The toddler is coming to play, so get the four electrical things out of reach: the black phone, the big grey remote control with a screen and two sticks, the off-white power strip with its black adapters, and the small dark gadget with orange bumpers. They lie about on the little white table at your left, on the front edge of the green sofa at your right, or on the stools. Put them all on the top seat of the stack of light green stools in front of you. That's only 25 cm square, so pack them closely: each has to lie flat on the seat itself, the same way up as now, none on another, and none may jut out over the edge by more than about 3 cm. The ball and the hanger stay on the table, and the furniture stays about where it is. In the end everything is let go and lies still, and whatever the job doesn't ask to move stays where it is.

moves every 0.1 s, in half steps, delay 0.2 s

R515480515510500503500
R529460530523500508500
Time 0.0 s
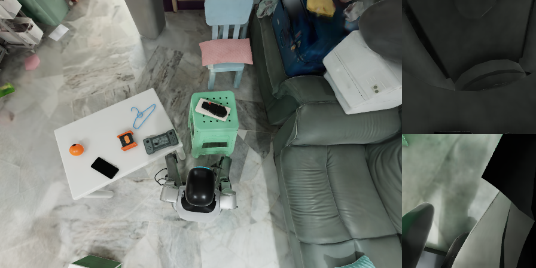C571 R539847302495586551599496515078e539765259 L451852289498594533600504494078e458765261

R541410558541502512500
R547376572552504515500
R542350568554506517500
R534336569552508515500
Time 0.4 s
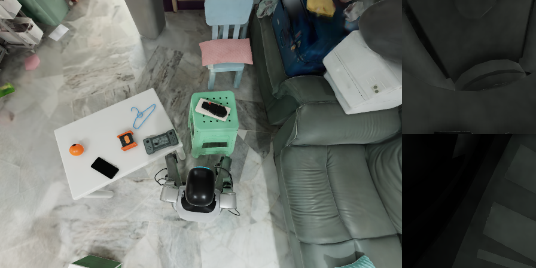C571 R544839305492578562599498515078e542767250 L451852289498594533600504494078e458765261

R529332556545508514500
R525328550543508512500
R520328540541508510500
R515330533539508510500
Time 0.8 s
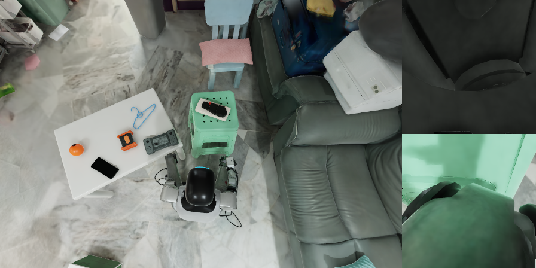C571 R549817315489559580599501512078e544767239 L451852289498594533600504494078e458765261

R511328529537508509500
R506328526537508507500
R502330520535508505500
R498332518534508503500
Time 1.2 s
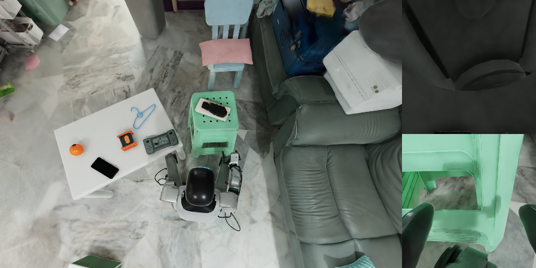C571 R551785322490537592599505509078e545766236 L451852289498594533600504494078e458765261

R490336517532510501500
R483340516532512501500
R474350522528514499500
R469358531524516498500
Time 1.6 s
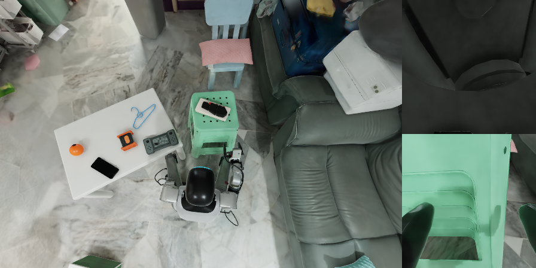C571 R549756327494516599600505505078e545766245 L451852289498594533600504494078e458765261

R449384553512522497500
R436412570500526498500
R413458578482536498500
R393490580468542499500
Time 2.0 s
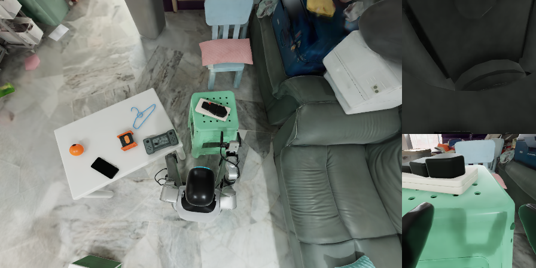C571 R542728335504499600600505496078e538761266 L451852289498594533600504494078e458765261

R389516564462540497500
R400524551463538495500
R433524534473530494500
R454522526480524496500
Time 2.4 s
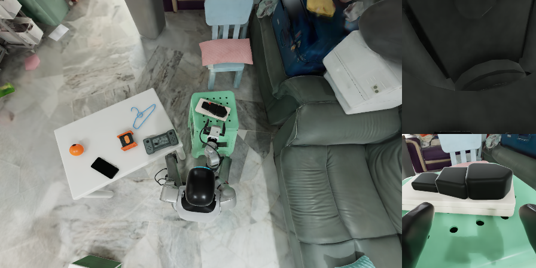C571 R523725348525516596596505474078e517747279 L451852289498594533600504494078e458765261

R483510514490514497500
R491502507496506500500
R498494500
R498488500
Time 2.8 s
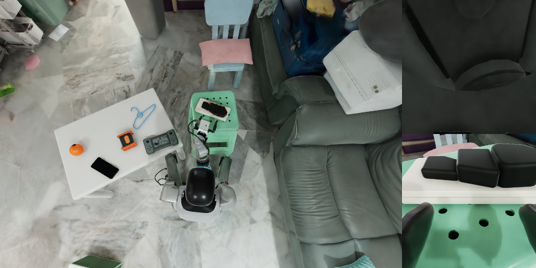C571 R515729352537527589593499462078e508739279 L451852289498594533600504494078e458765261

R496486500
R496486498
R496488498
R496490498
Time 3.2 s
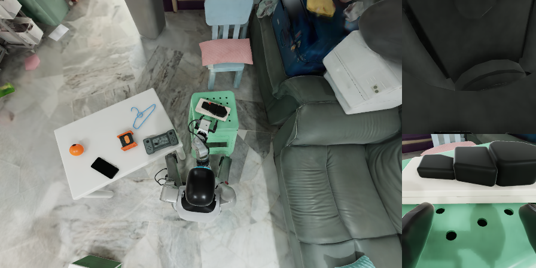C571 R516730353538527589592499461078e508739279 L451852289498594533600504494078e458765261

R498492500
R498496500
hold
hold
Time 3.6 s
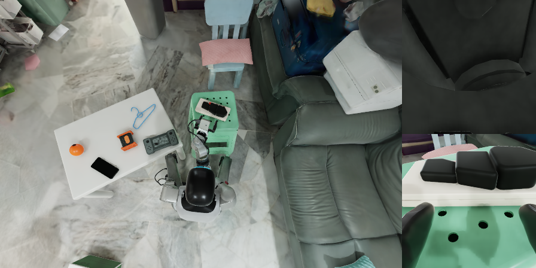C571 R515728353537526589592500461078e508739279 L451852289498594533600504494078e458765261

hold
R509514515496500498500
R519528530492500499500
R524532542492496501500
R526530542492494503500
R520518538496490504500
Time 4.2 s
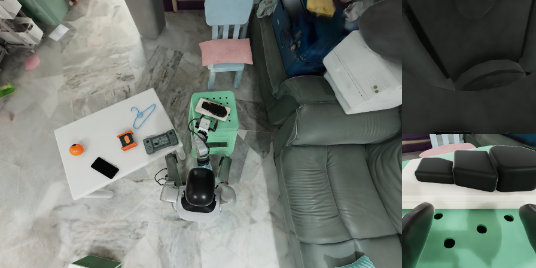C571 R517730355539527588592497461078e510738281 L451852289498594533600504494078e458765261

R519508536496488504500
R527506536498488504500
R525504536498488504500
R523504536498486504500
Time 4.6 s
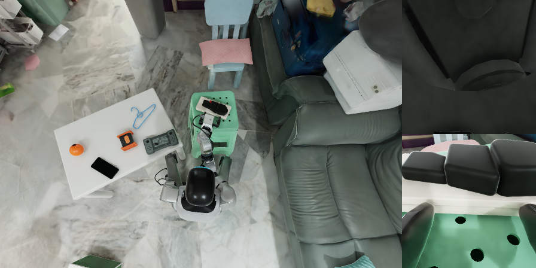C571 R521732362534529590594496466078e515737285 L451852289498594533600504494078e458765261

R523502536498484504500
R527500536498484504500
R525498536500484504500
R517498531500486504500
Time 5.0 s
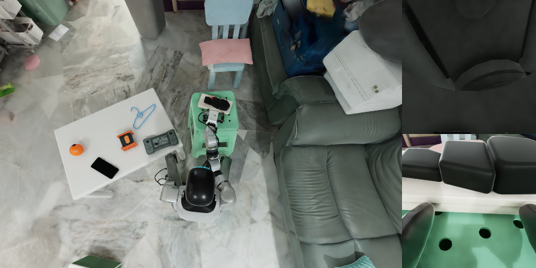C571 R526733368526530592596496474078e521735288 L451852289498594533600504494078e458765261

R514498525500488504500
R507500513500492504500
R505498506
R502494502
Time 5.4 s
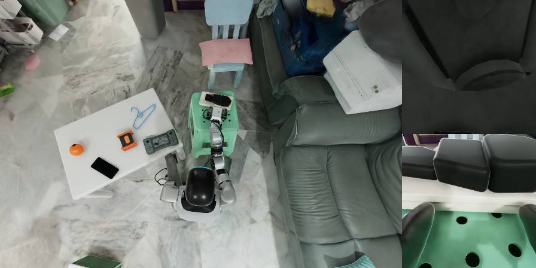C571 R529733373520531593598495481078e526733290 L451852289498594533600504494078e458765261

R502496502
R502496502
R502496502
R502496502
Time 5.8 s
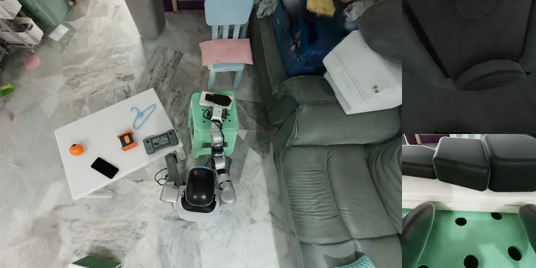C571 R529733373519531593598495482078e527733290 L451852289498594533600504494078e458765261

R502496502
hold
hold
R507498509500494500500
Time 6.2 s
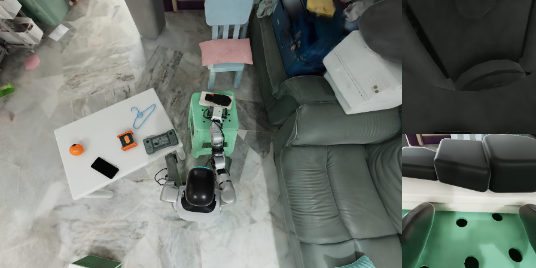C571 R529733373518531593598497482078e527732291 L451852289498594533600504494078e458765261

R510496517500486500500
R510498523500480498500
R508500523498480498500
R502502524498478498500
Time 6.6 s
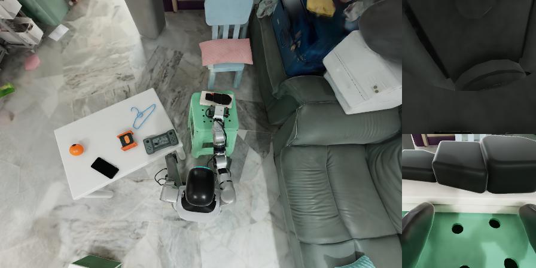C571 R531733375512531594599498488078e529731291 L451852289498594533600504494078e458765261

R502504524498478498500
R504504524500480498500
R502506522498480498500
R501506514498486500500
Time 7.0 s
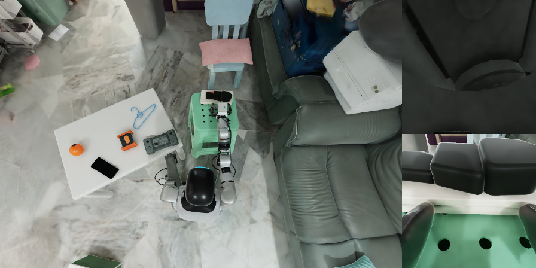C571 R533732379502531595600497499078e534726293 L451852289498594533600504494078e458765261

R498512504496492498500
R498508500
hold
hold
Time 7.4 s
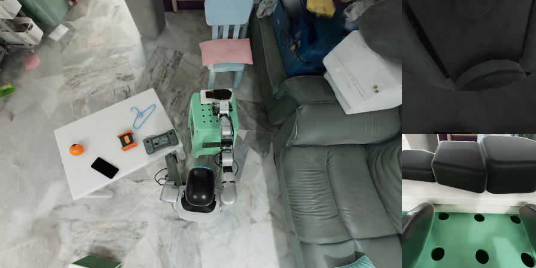C571 R533733382494531595600498507078e536719293 L451852289498594533600504494078e458765261

hold
hold
hold
hold
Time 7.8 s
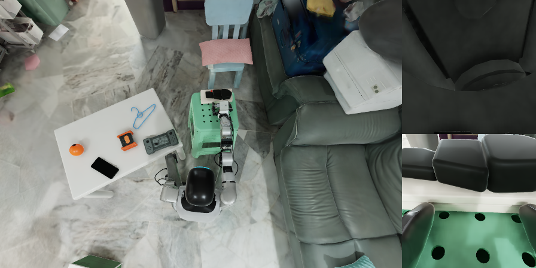C571 R533733382494532595600497508078e536719293 L451852289498594533600504494078e458765261

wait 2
R501492484 L474490496508494501500
R503480470 L447478495516486503500
R509458441502502502500 L413448494529476505500
R511444423502502504500 L390422500537470507500
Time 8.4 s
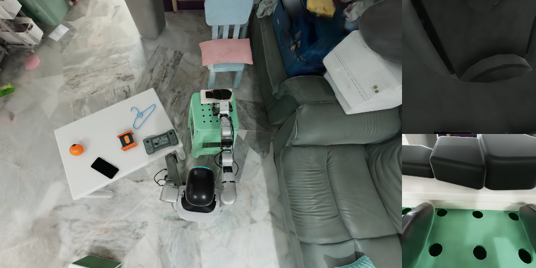C571 R534733380495533594600496507078e537722293 L449852287496594534600505496078e457765257

R556458415504516504500 L382396501541466508500
R601474416504530504500 L386382502541466508500
R635490419502540504500 L394372500539468508500
R643496421503542506500 L398370487535468509500
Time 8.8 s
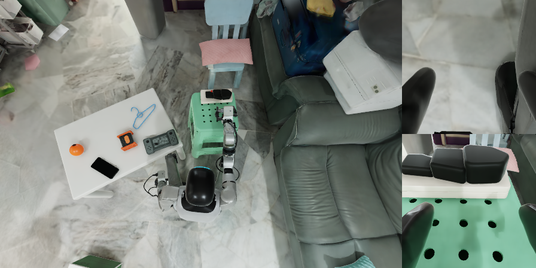C571 R541725368501530595600496500078e540732291 L431840283485586549598509515078e452763239

R646500422503544506500 L400364485533470511500
R650502422502546504500 L402358481533468511500
R636504431502542504500 L405356477531468511500
R619508439500536504500 L409354474529468511500
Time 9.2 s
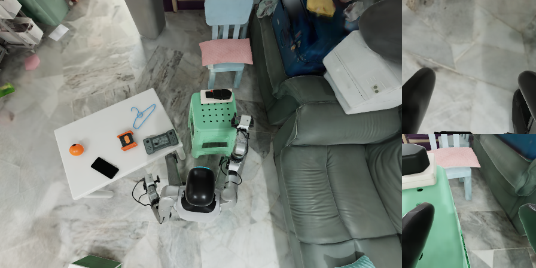C571 R566722355524528593597498475078e548737287 L414819280471575560593509534078e451756225

R588508456500526504500 L409350474527468514500
R565510466498520504500 L409348470527468514500
R535512483498510504500 L407350474528466516500
R517514490496506502500 L404348479526464518500
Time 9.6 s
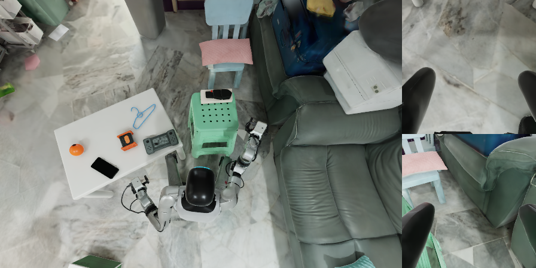C571 R585721345543526587590499456078e555738284 L400796276456562564585506552078e451750218

R508516495 L392364500524458518500
R506516497 L379380517524454518500
R506514497 L383420535519452514500
R506514497 L391456534513452511500
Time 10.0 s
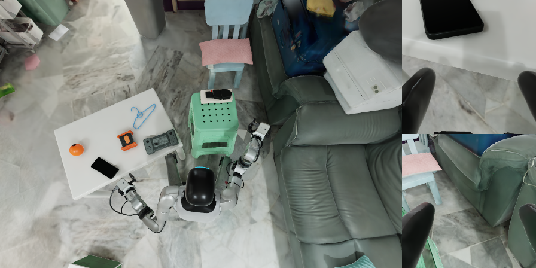C571 R587721344545526585588500453078e556737284 L384774276438548562572503570078e446748219

R504512498 L418480526507462507500
R502508500 L437488512501470506500
L462490497499482506500
L477486492499490506500
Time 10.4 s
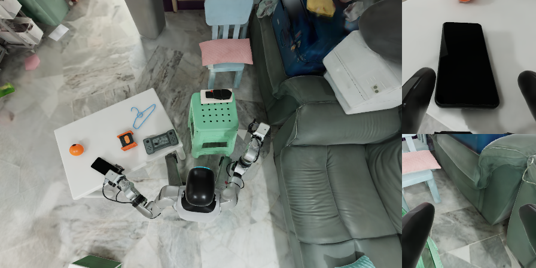C571 R588722344545527585588499453078e556738284 L369768286423540550554498584078e436752232

L487484487499494506500
L489482491501496506500
L491482493501498506500
L491482495
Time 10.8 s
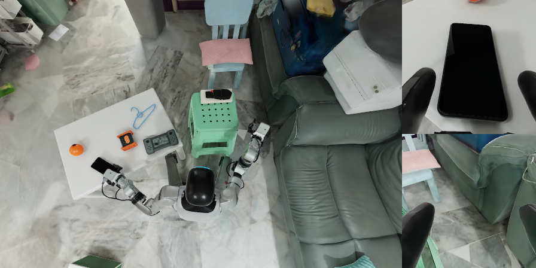C571 R588723344545528585588499453078e556738284 L366768286421541545549499587078e435752235

L491484495
L494488497
L496492496
L498496498
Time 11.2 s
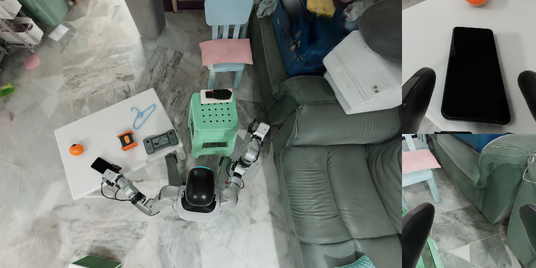C571 R588723344545528585588500453078e556738284 L365767285420539545549500587078e435752235

hold
hold
hold
hold
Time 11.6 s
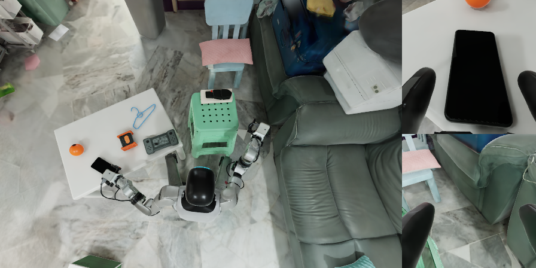C571 R588723344545528585588500453078e556738284 L365766285419539544548500588078e434752236

L497518506497500492500
L491536511497498484500
L491548509495498484500
L496550504495500488500
L500542502497500494500
L500534504
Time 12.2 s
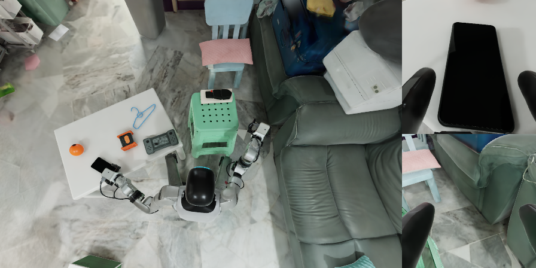C571 R588723344545528585588500453078e556738284 L363769287421543544548499588078e433751238

L502524502
L504516500
L504508502
L504508502
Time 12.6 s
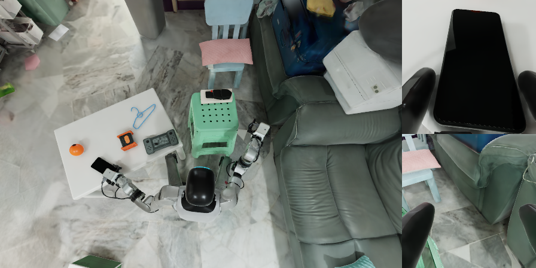C571 R588723344545528585588500453078e556738284 L363775287422545543548499588078e434752239

L504508502
L504508502
L502506502
L502504500
hold
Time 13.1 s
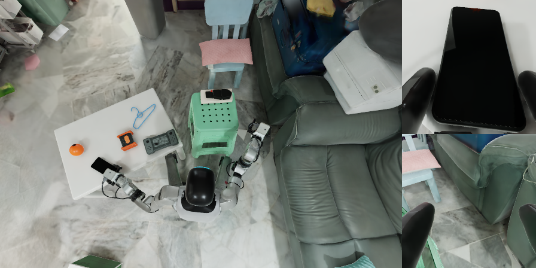C571 R588723344545528585588500453078e556738284 L363776287422545543548499588078e434752239

hold
hold
hold
L500500500500500500472
L500500500500500500472
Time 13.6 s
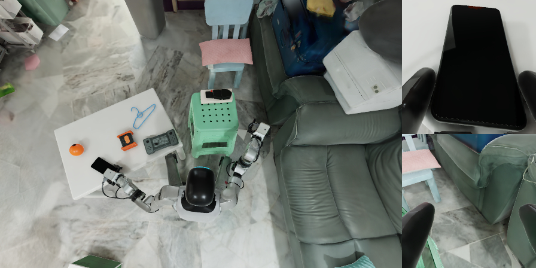C571 R588723344545528585588500453078e556738284 L363776287422545543548498588078e434753239

L500500500500500500477
L500500500500500500477
L500500500500500500477
L504480500
L506462497
L523426512502504500490
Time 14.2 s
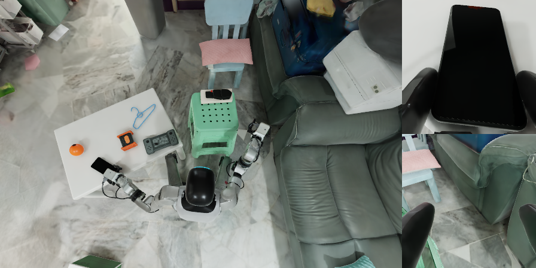C571 R588723344545528585588500453078e556738284 L363776287422545543548498588073e434753239

L535392531504508504490
L563392573509518505490
L581412597509524505490
L595440612508528503490
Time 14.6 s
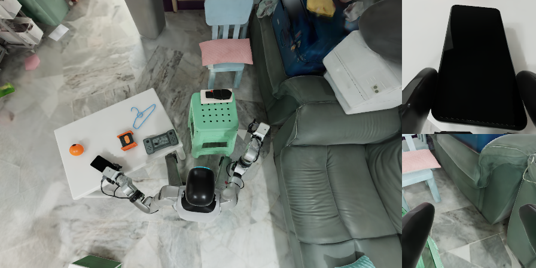C571 R588723344545528585588500453078e556738284 L368765289423546544550500587073e433751239

L599450617507530505490
L605460617505532506490
L607464615505532506490
L613466612504534504490
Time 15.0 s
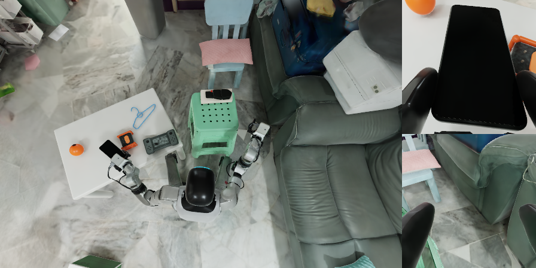C571 R588723344545528585588500453078e556738284 L382756306429543556561496579073e432752247

L614468610504534504490
L620466608504534504490
L622464603502532504490
L626462599502532502490
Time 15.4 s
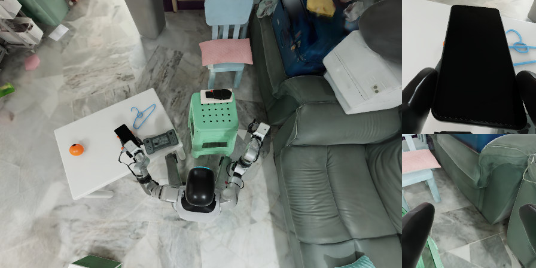C571 R588723344545528585588500453078e556738284 L403749328442539572576495564073e434753262

L629466595500534500490
L633466590498534500490
L634464586498534500490
L640462580498534502490
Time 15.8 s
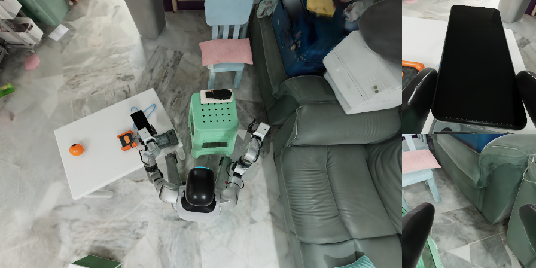C571 R588723344545528585588500453078e556738284 L424742345456537582587495549073e440750276

L639460574498532502490
L641456565498530504490
L642454561496530504490
L648458555496530504490
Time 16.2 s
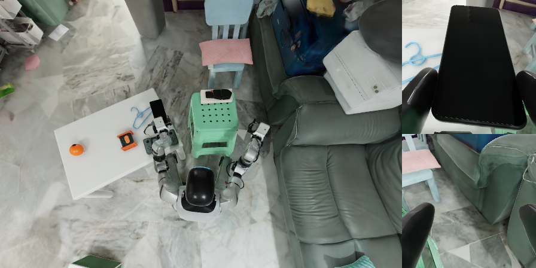C571 R588723344545528585588500453078e556738284 L445737357472538588594494533073e447745288

L649464551496528504490
L636478538498526504490
L619484529498522504490
L590486520500516504490
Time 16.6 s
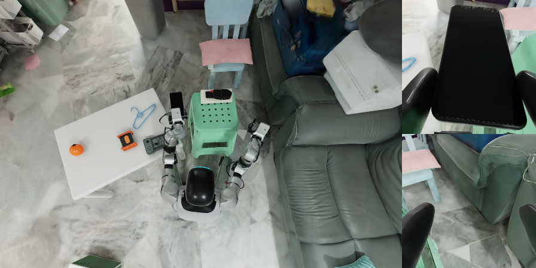C571 R588723344545528585588500453078e556738284 L470731367488541590599496515073e459736297

L570480516504512502490
L539476510506506501490
L525470506508502501490
L516466503510502499490
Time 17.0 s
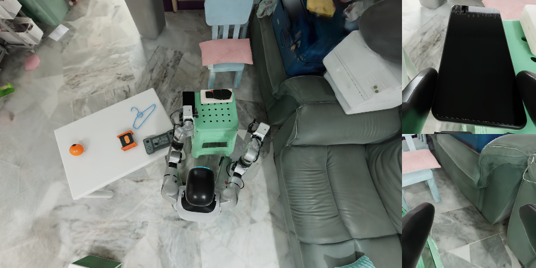C571 R588723344545528585588500453078e556738284 L487734370497545589600499504073e467731299

L514466503510502499490
L514464503510502499490
L512466503508502499490
L508476501506502499490
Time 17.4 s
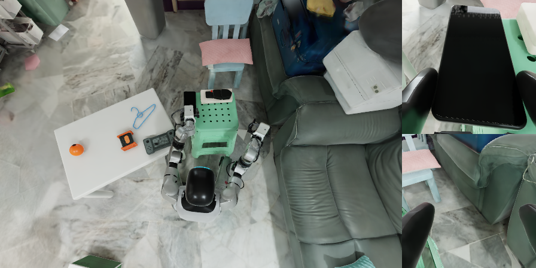C571 R588723344545528585588500453078e556738284 L488734371497545589600499504073e468731299

L506486501
L504492500
L502494500
hold
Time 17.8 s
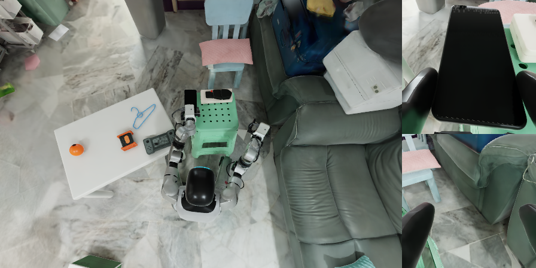C571 R588723344545528585588500453078e556738284 L489731371498542591600499503073e468730300

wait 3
L510512503500498500490
L519524508500496498490
L525528510
L525528510
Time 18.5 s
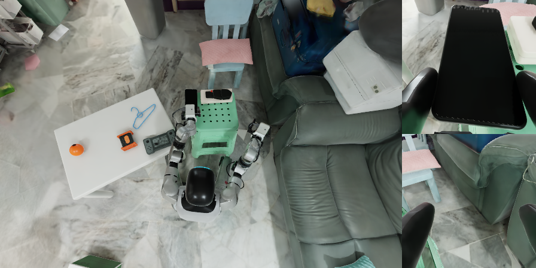C571 R588723344545528585588500453078e556738284 L490731371498541591600498503073e469730299

L527518506
L529508505
L530502503
L534502503
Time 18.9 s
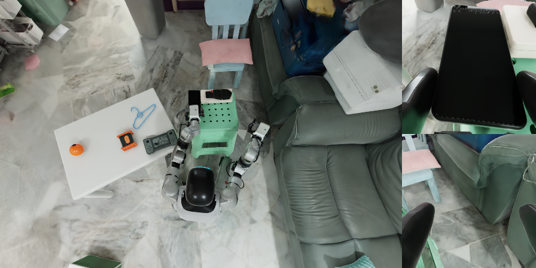C571 R588723344545528585588500453078e556738284 L495734373497542591600498505073e472730299

L528510501
L516518501
L510514499
L510510497
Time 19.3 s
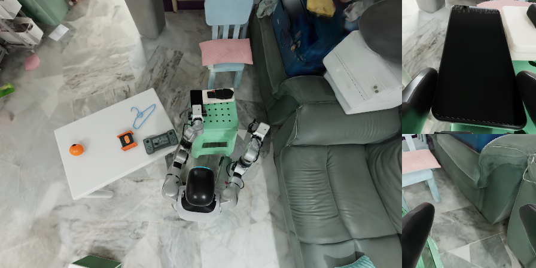C571 R588723344545528585588500453078e556738284 L498735373495542591600498506073e475729299

L510506497
L508506497
L508506497
L510506497
L508506499
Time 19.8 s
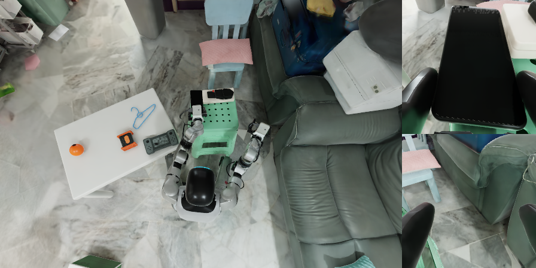C571 R588723344545528585588500453078e556738284 L498736373495541591600498506074e475730299

L508506499
L508506497
L504506498
L502504498
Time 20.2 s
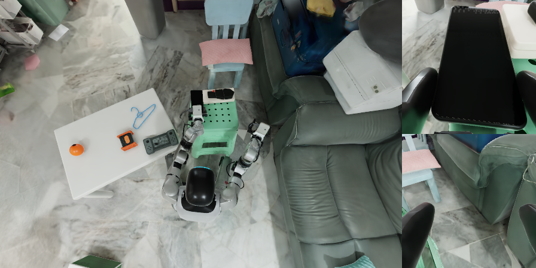C571 R588723344545528585588500453078e556738284 L498736373496541591600497506074e475730299

L502504498
L502504498
hold
hold
L500502500500498500514
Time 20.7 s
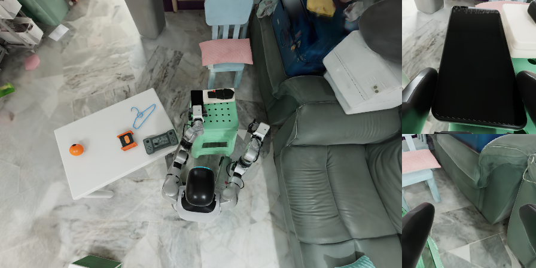C571 R588723344545528585588500453078e556738284 L499736373496541591600498505074e475730299

L500504500500498500505
hold
L494498503
L492498503
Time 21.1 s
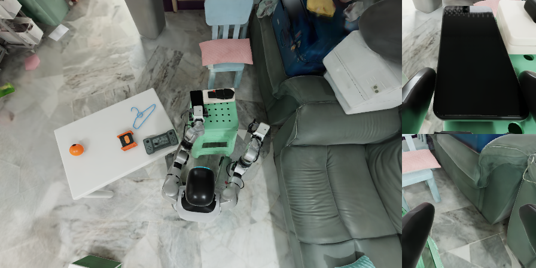C571 R588723344545528585588500453078e556738284 L500737373497541591600498504077e476730298

L492498503
L492498503
L494498503
L494498503
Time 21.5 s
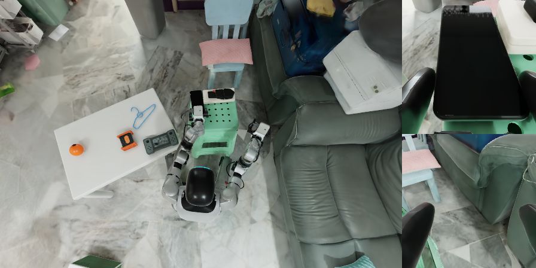C571 R588723344545528585588500453078e556738284 L500737373497541591600497504077e476730298

L494498501
L496496500
L498496500
hold
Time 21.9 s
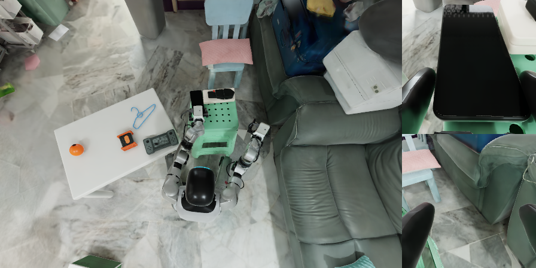C571 R588723344545528585588500453078e556738284 L500737373497541591600497505077e476730298

hold
L499480492
L498460482
L499444472
L499438468
